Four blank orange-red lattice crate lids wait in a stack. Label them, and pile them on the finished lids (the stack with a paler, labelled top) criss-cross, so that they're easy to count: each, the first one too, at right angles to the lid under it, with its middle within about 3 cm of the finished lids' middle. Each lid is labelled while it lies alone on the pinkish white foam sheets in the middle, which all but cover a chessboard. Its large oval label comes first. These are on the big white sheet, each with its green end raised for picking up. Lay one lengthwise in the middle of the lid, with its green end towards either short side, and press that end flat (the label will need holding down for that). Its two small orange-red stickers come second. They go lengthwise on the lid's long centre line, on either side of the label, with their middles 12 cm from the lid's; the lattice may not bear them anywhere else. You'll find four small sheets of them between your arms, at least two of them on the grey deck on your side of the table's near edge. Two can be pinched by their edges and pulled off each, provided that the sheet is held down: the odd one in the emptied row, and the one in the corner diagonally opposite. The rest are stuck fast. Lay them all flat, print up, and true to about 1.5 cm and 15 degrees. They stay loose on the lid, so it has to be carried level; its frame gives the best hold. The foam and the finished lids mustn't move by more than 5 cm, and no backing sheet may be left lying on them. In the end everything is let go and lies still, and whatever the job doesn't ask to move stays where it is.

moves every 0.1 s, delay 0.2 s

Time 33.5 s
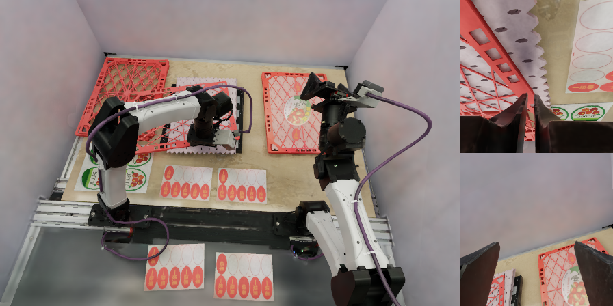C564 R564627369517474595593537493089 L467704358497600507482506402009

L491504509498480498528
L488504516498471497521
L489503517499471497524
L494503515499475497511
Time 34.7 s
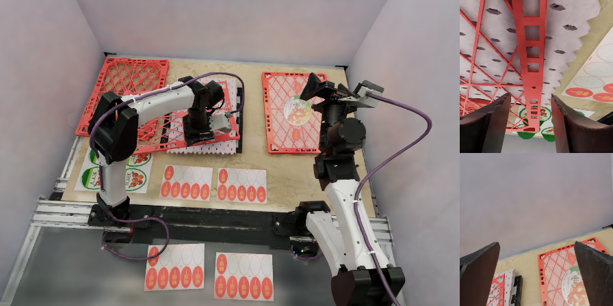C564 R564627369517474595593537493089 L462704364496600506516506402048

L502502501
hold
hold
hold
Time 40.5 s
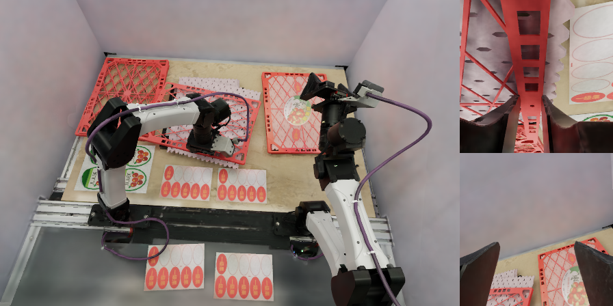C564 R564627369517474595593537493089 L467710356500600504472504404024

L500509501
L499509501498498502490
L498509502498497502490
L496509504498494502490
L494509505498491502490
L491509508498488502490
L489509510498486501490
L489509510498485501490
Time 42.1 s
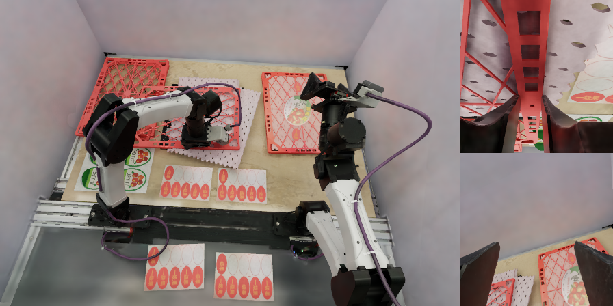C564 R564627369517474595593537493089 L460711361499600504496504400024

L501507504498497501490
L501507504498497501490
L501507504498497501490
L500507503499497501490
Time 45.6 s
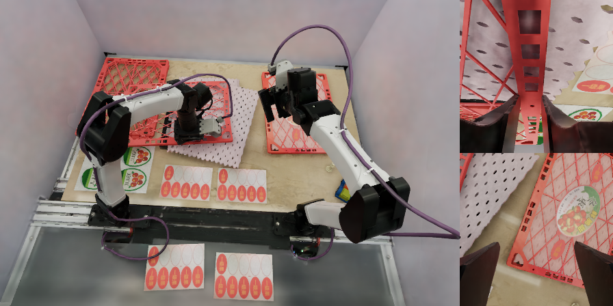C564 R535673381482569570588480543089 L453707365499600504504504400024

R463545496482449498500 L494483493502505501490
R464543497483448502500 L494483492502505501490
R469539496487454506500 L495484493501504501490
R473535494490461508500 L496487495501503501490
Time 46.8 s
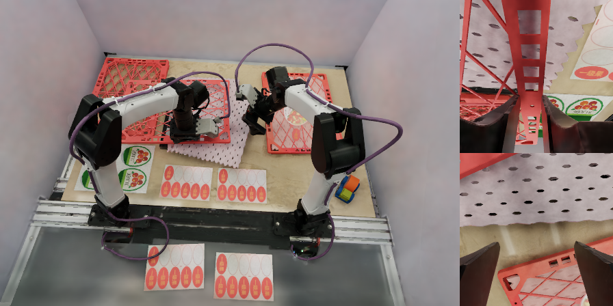C564 R517701382448583519532498595089 L452703363498600505500505400024

R497502495498498503500
R498502495498498502500
R500503496
R501503496
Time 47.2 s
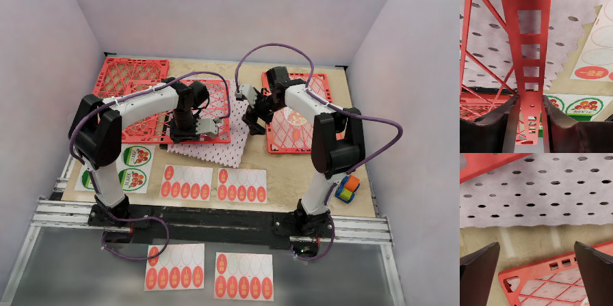C564 R516701382445582518530499596089 L452703363498600505500505400024

R501503497
R501503497
R501502498
R501501498
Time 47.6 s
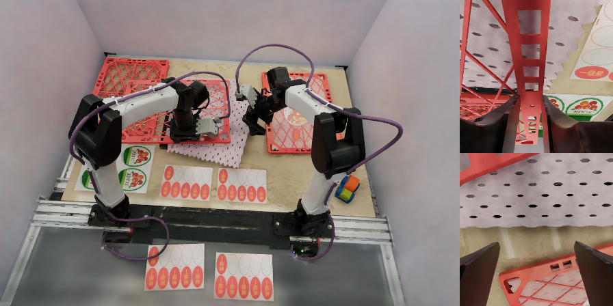C564 R516701381445582517529499596089 L452703363498600505500505400024

R501501498
hold
hold
hold
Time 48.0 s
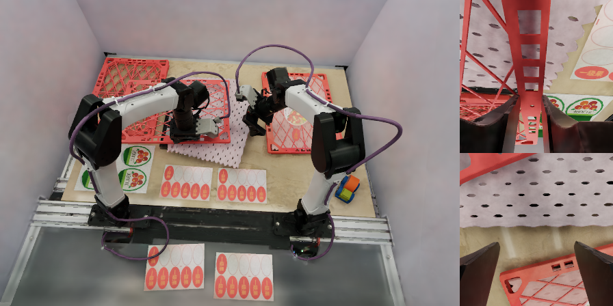C564 R516702381445582517529500596089 L452703363498600505500505400024

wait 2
R501507501
R501515502
R501526503
R500531507502501500500
R495523511503501500500
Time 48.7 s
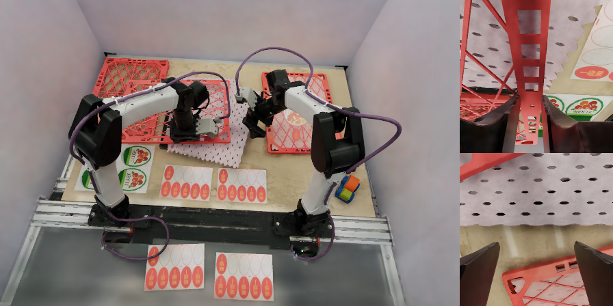C564 R517706379446583514529503596089 L452703363498600505500505400024

R489511515505501501500
R484500522506499501500
R482496525506497501500
R479494528505495501500
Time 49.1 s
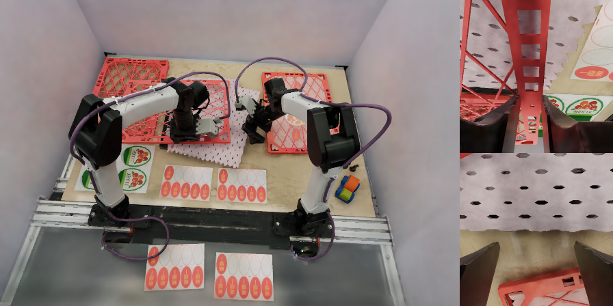C564 R516714380446583512529504596089 L451703363498600505500505400024

R478491530505493501500
R479490527505491500500
R479491524504490500500
R478492520503489500500
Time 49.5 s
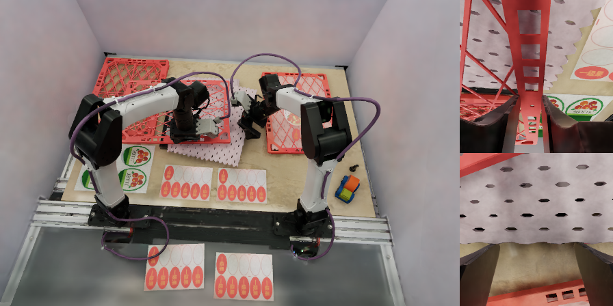C564 R512714387445583512525502597089 L451703363498600505500505400024

R478493519502489501500
R478493518501488501500
R478492518501488502500
R479492517502489502500
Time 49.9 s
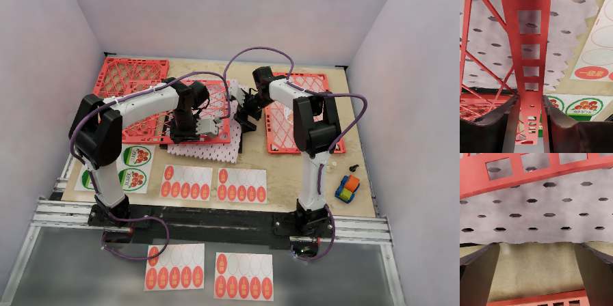C564 R507714393445583508517501599089 L451703363498600505500505400024

R478493515502489502500
R482494508501491502500
R486495503501493502500
R495494498500496502500
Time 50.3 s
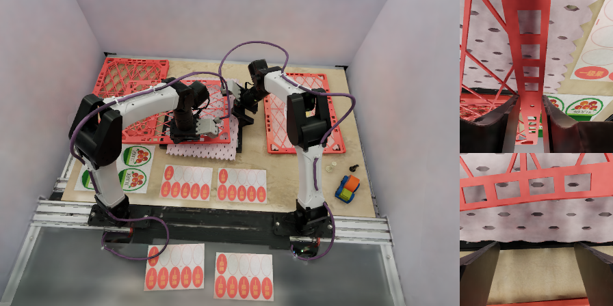C564 R503714399445583504508501600088 L451703363498600505500505400024

R500492499501497502500
R507481500
R513471500
R511471501
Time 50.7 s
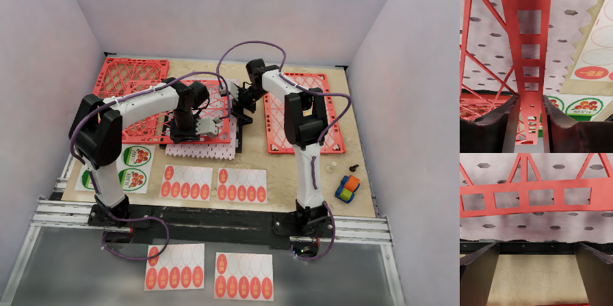C564 R503714398444583502505501600088 L451703363498600505500505400024

R508473503
R504475504504499501500
R498476505505499501500
R497476506506499502500
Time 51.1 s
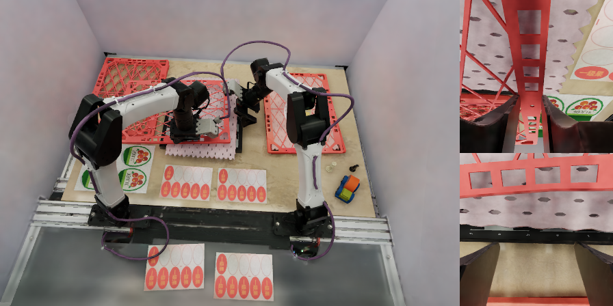C564 R507713397444583498505505600088 L451703363498600505500505400024

R497475508506499502500
R497477508506499502500
R498481506505500502500
R499490502
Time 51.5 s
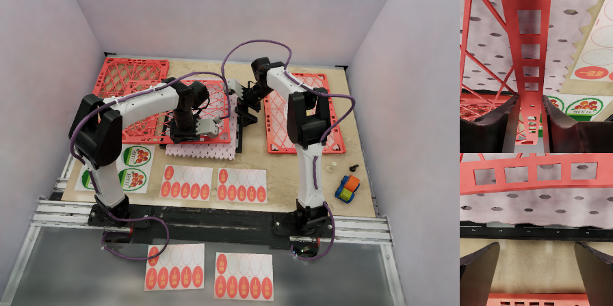C564 R507710398444583500505503600088 L451703363498600505500505400024

hold
R500506498
R500508498
R500508498
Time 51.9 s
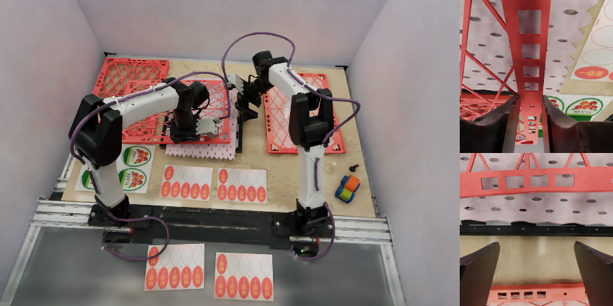C564 R506705399443582504505499600088 L451703363498600505500505400024

R500507498
R500507498
R500507498
R500507499
R500505500
R499504500
R499504500
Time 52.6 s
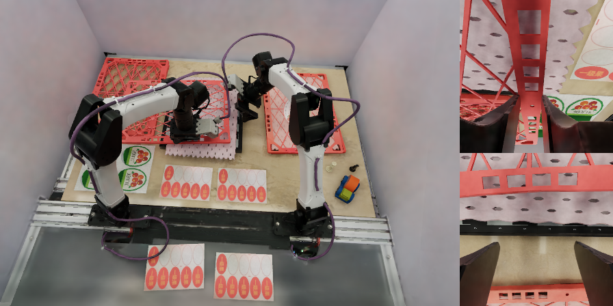C564 R506706399443582503505499600088 L451703363498600505500505400024

R499488500
R500470500
R501463476503494497500
R502460453508489496500
R505473420513482492460
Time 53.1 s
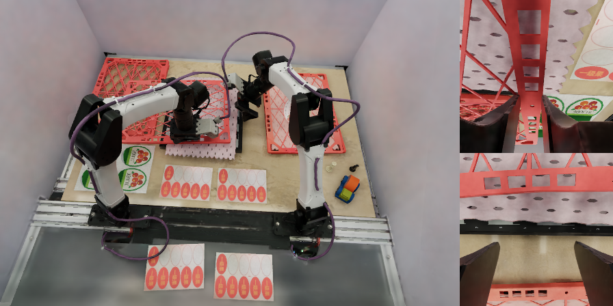C564 R506702399443582504505499600088 L452703363498600505500505400024

R505477408520476491460
R500484412527472491460
R498494420529471491460
R485503428530470489460
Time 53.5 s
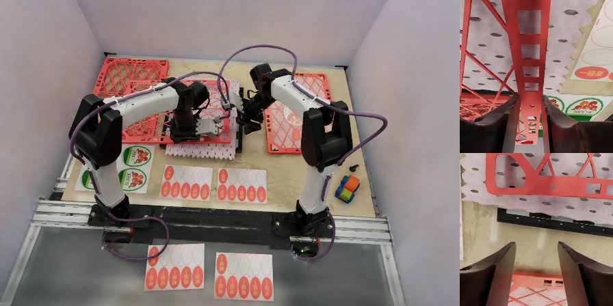C564 R506698366448586497484494598045 L452703363498600505500505400024

R473507431529469488470
R454505442529469488491 L508500497500504500490
R442504452527472489500 L517500494500508500490
R431503467525476490500 L531500489500515500490
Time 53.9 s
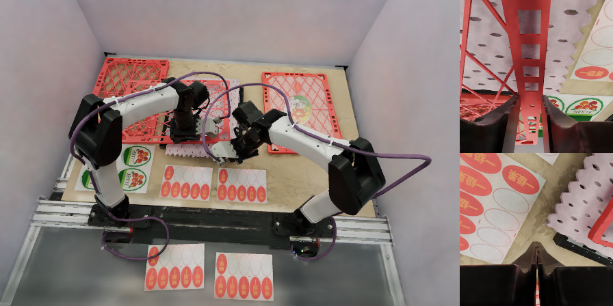C564 R496701335458591497446478581000 L452703363498600505500505400024

R424505476523479490500 L541501485500520500490
R418500485522482492500 L538508486499520500490
R417496487521482495500 L530514489499518501490
R436493492517486497500 L514520495499511501490
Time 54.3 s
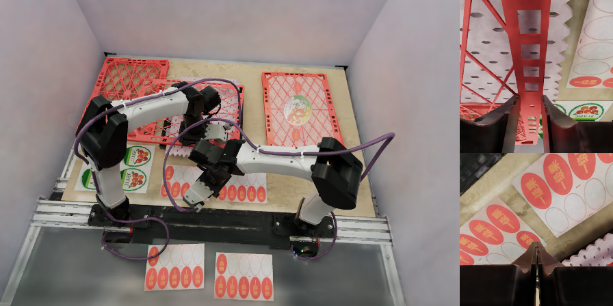C564 R470707318471596501418475552000 L465704357500600506481506402024

R457493496514489496500 L505523500500506500490
R483492504511495496500 L501520503501503499490
R495491508509497497500 L498519501
R500491508508499498500 L496515500
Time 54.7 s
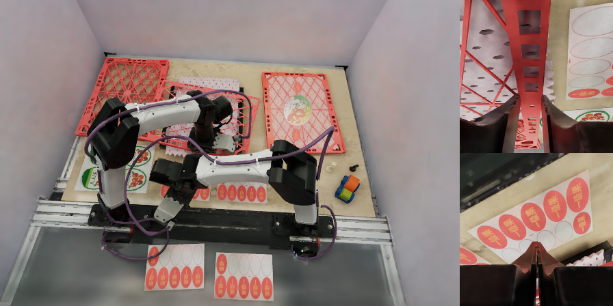C564 R455708315472596505413473541000 L468707356500600506476506403024

R499490508507499499500 L496512499
R498490507506499499500 L495509498
R498491507506499499500 L494509498499502502490
R498492505505499500500 L494509497498502502490
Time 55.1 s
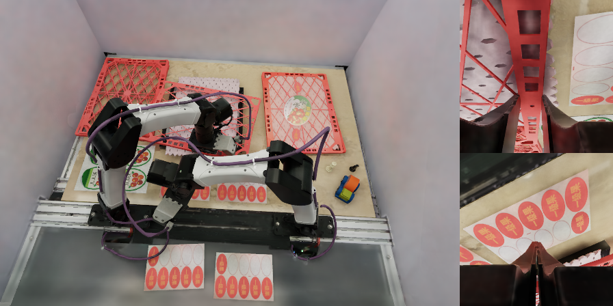C564 R456708315474596506412474540000 L469709357501600507476507403024

R499495503504500500500 L494509497498502502490
R500498502 L494507497498502502490
L496504499
L498502500
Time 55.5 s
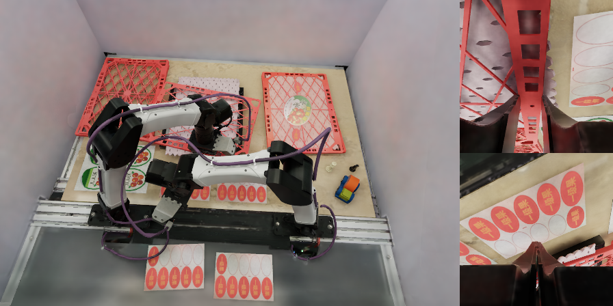C564 R456706317475596511412472538000 L468711356500600506474505404024

L498501500
L499501501
hold
hold
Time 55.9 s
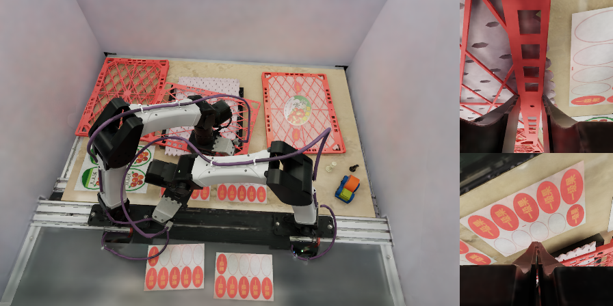C564 R455706317475596511412472538000 L467711356499600505473505404024

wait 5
R500493500 L500500500500500500514
R500487500 L500500500500500500512
R500491500 L500500500500500500510
R502498500
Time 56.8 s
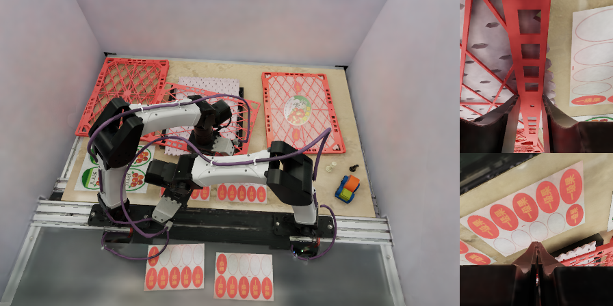C564 R454705317474596511412471538000 L467711356499600505473505404035

R505506500 L501491500
R505509500 L501481500
R505509500 L487469500502489499500
R505509500 L474459500504478499500
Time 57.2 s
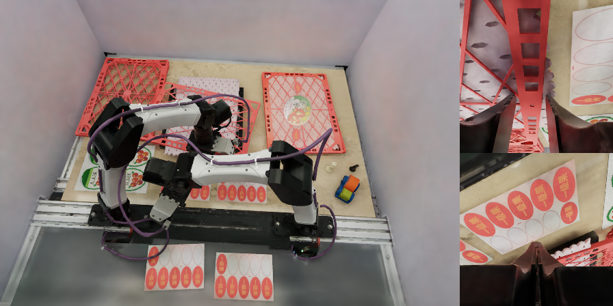C564 R454704317473596511412471538000 L467711356499600505473505404035

R505509499 L452462497507462498500
R506509499 L438466495510451497500
R505508499 L429477491510443496500
R503504500 L430486493511440495500
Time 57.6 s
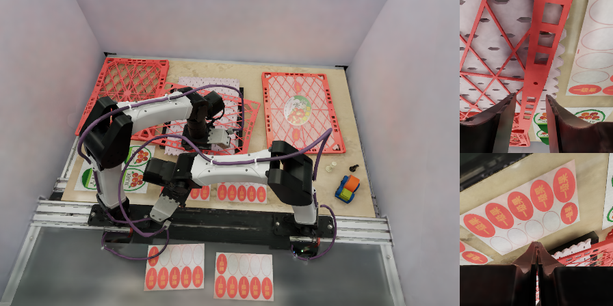C564 R455706317474596511412472538000 L453703358498600510506510401035

L434491495512439493500
L436493497514440492500
L437493498515440490500
L437494500515441488500
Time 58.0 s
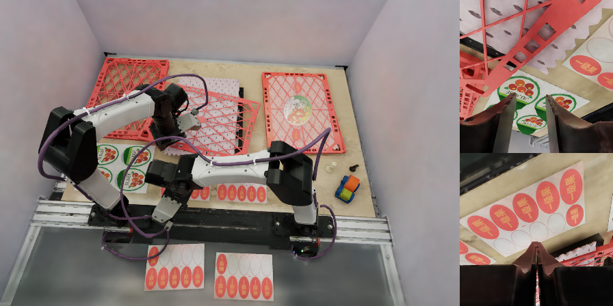C564 R455706317474596511412472538000 L428702356494599515561516422035

L437495500515442487500
L438496501515443485500
L454506501513454486500
L469515503512465487500
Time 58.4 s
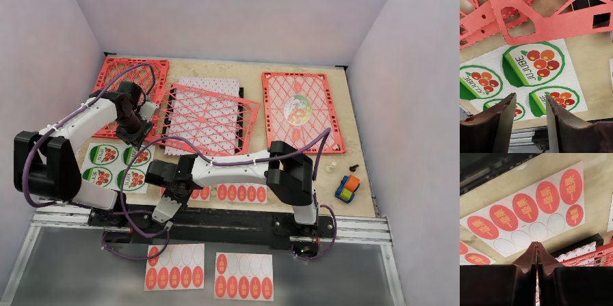C564 R455706317474596511412472538000 L406702355491597522593516467035

L491517506509481491500
L502513509508491494500
L507504512508497496500
L506500510506498497500
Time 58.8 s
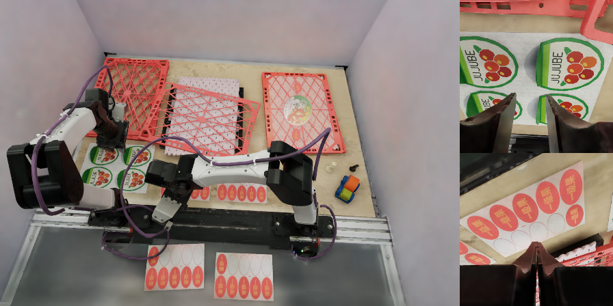C564 R455706317474596511412472538000 L397708354492597525599509496035

L506499507505498497500
L505498505504498497500
L505498504503498497500
L505498503503498498500
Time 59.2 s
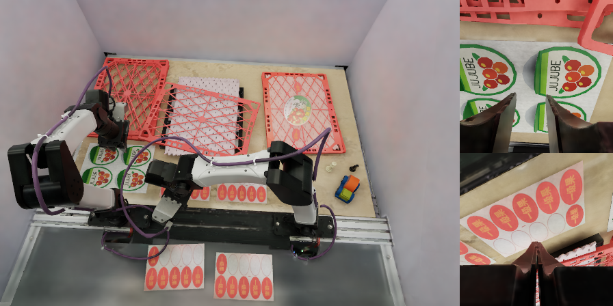C564 R455706317474596511412472538000 L397708355493596527600508496035

L504498502502498498500
L503498502
L502497502
L502497502
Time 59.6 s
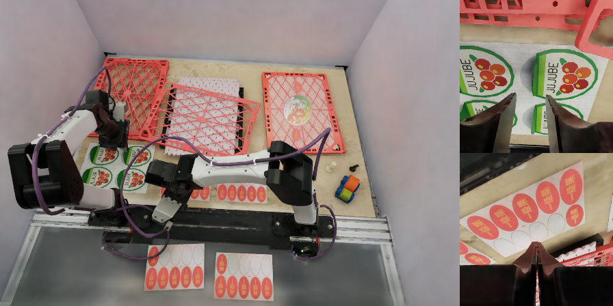C564 R455706317474596511412472538000 L398708356494596528600506498035

L501498501
hold
hold
hold
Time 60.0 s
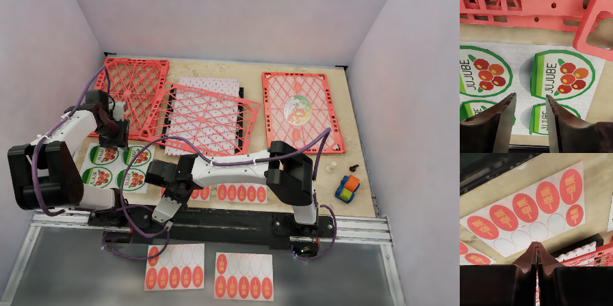C564 R455706317474596511412472538000 L398708356494596529600506499035

hold
L500513500
L501526499500502501500
L501532499
L501531500
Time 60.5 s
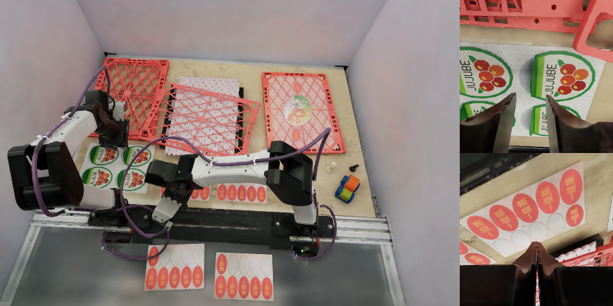C564 R455706317474596511412472538000 L398711355494596529600506499035

L500521505
L499513506
L499507505
L499506503
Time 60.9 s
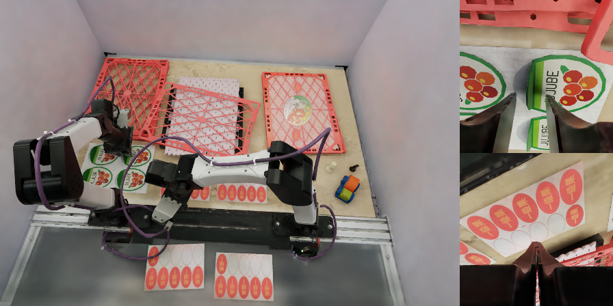C564 R455706317474596511412472538000 L399717355495595529600506499035

L500506500498502501479
L500506498498502501479
L500506497497502500471
L500506498498502500485
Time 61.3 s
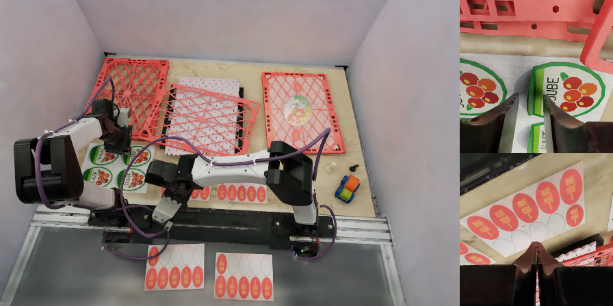C564 R455706317474596511412472538000 L399717356494595531600506499015

L500505498498502500493
L499504498
L498504497
L498504498
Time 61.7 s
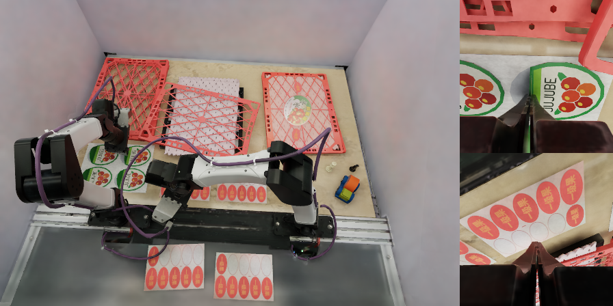C564 R455706317474596511412472538000 L399717356495595531600506498001

L498500496
L499496495
L498487490
L497478485
L497465484
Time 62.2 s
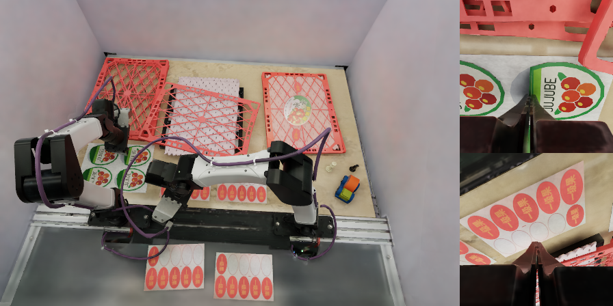C564 R455706317474596511412472538000 L399717356495595531600506497001

L496453489
L499452497
L502458500
L523471512498502500500
